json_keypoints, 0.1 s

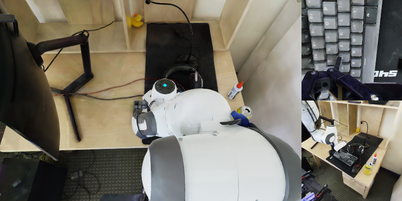R 497 46 37, 0 1 -100, -100 5 1, 89. Camera 167 87 936, 45 0 -89, 0 -100 0
{"arm": {"points": [497.8, 44.6, 156.6, 551.5, 42.8, 36.4, 443.0, 48.3, 36.9]}}

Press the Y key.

{"arm": {"points": [505.0, 45.6, 147.7, 559.8, 42.9, 28.0, 451.4, 48.8, 27.5]}}
